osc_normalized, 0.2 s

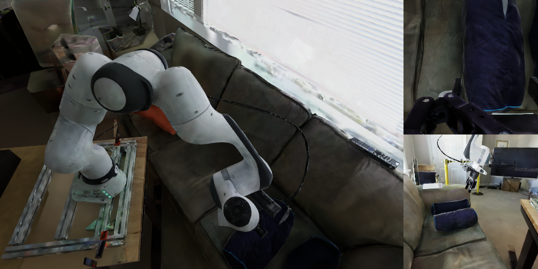R 578 -225 536, 32 17 -93, 56 -82 5, 81. Camera 363 -429 1353, 6 62 -78, 99 -10 0

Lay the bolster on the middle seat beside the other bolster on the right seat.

[0.004, 0.003, -0.002, 0.002, -0.003, 0.000, -0.85]
